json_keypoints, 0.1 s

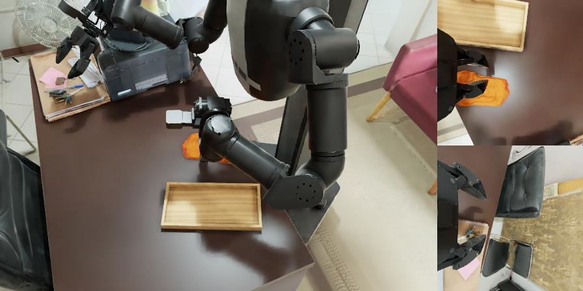R 598 -334 206, 79 21 -57, 27 -96 2, 92. L 246 65 52, 14 -17 -98, -33 -94 12, 33. Camera 441 716 978, -22 -57 -79, -93 38 -1
{"right": {"points": [503.1, -359.1, 275.2, 583.1, -279.9, 205.3, 613.1, -388.3, 207.4]}, "left": {"points": [230.1, 85.3, 169.2, 237.7, 40.2, 55.2, 255.2, 89.6, 49.0]}}

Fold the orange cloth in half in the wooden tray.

{"left": {"points": [226.9, 68.8, 162.2, 226.9, 35.3, 44.0, 248.6, 83.4, 42.2]}}
